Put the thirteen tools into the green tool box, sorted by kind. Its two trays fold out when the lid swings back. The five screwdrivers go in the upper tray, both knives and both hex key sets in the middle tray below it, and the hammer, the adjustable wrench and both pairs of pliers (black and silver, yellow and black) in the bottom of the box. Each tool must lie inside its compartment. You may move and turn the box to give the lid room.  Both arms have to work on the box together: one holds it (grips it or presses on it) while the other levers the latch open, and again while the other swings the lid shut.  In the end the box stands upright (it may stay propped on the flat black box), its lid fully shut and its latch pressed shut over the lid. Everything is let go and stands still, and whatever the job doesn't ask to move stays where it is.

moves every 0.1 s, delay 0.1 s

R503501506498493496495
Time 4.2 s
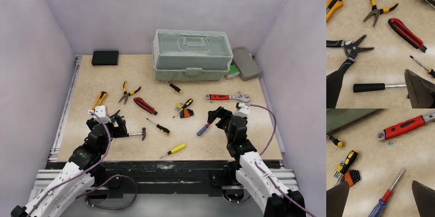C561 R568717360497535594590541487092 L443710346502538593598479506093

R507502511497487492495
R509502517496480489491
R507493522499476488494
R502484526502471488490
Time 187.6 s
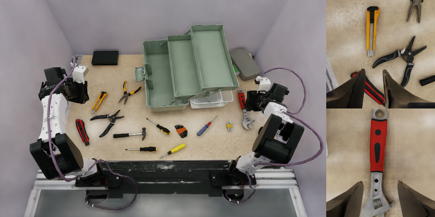C561 R614725378496572569600499506050 L408700373516577562597500475028

L499501499
L500501499
hold
hold
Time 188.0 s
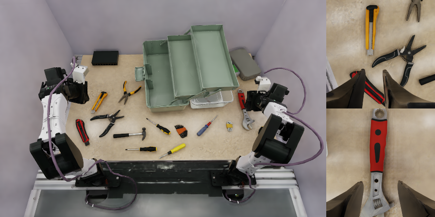C561 R614725378496572569600499506050 L409701372516577561597500475028

hold
R495514499500503501500
R492528497501506501500
R492537497501506501500
R497541496500506501500
R504533501501505499500
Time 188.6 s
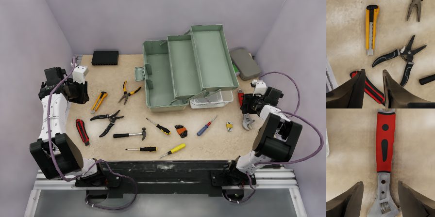C561 R610735377495573568600502505050 L408701372516577561597500475028

R507526504503504498500
R506520503503504497500
R505517501502503498500
R504510501502503498500
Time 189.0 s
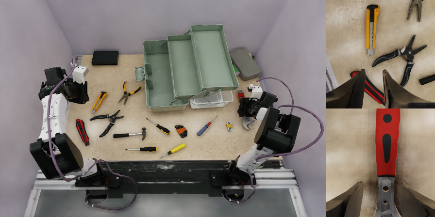C561 R611742378496572569600502503050 L408701372516577561597500475028

R505505500501503498500
R503503498501503499500
R502504496
R502505495499503499460
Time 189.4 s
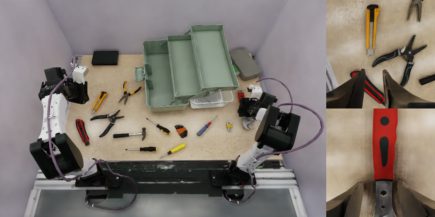C561 R611742379497571570600501503050 L408701372516577561597500475028

R501505495499502499460
R501505495499502500460
R500504495499501500472
R499504495498501500472
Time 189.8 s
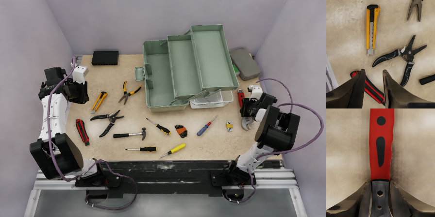C561 R612742379499570571600500502028 L408701372516577561597500475028

R498504495498500500472
R498484494
R499464494
R498465494
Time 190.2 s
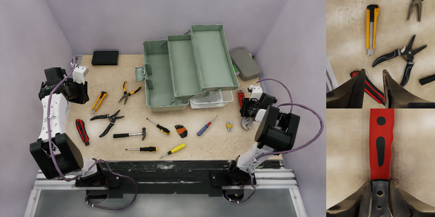C561 R611742377499572569600500501028 L408701372516577561597500475028

R500466502
R504470512505499498490
R507471517507499497490
R507472518508499497490
